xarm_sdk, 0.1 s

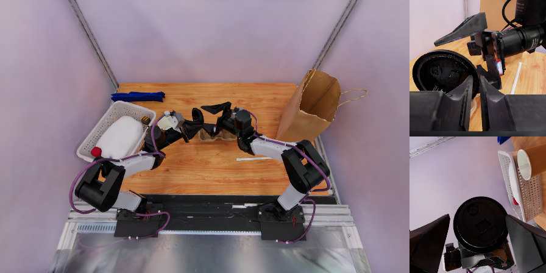R 359 28 231, 63 77 -13, -33 11 -94, 86. L 309 43 239, 49 -86 16, -87 -49 1, 10. Camera -172 12 954, 51 1 -86, 1 -100 -1
right.set_servo_cartesian([358.8, 28.5, 230.5, -97.7, 18.9, -41.6])
right.set_gripper_position(850)
left.set_servo_cartesian([308.5, 43.2, 239.0, 4.9, -80.6, 114.6])
left.set_gripper_position(104)

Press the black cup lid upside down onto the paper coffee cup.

right.set_servo_cartesian([357.7, 30.7, 227.2, -99.0, 16.3, -42.0])
left.set_gripper_position(37)
